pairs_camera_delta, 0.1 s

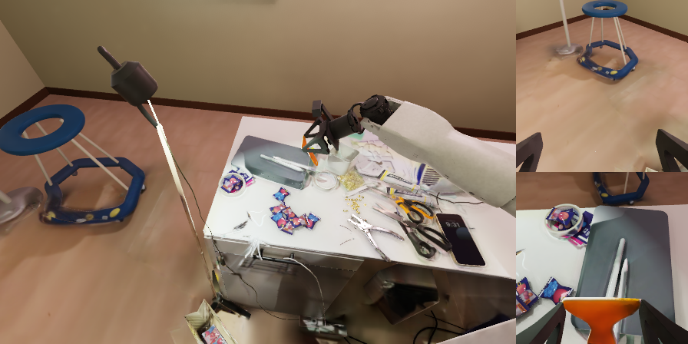R 150 -92 783, -75 29 60, 23 -74 64, 59. L -350 377 480, -60 -29 75, 77 -46 44, 89. Base. Head -40 48. Camera 697, 0 -67 -74

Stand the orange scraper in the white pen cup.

R: position x=+31 y=-19 z=+1 rotation rx=+1.4 ry=-0.3 rz=+7.5 grip=-5 | base forward=+0 left=+0 turn_left=+0.0
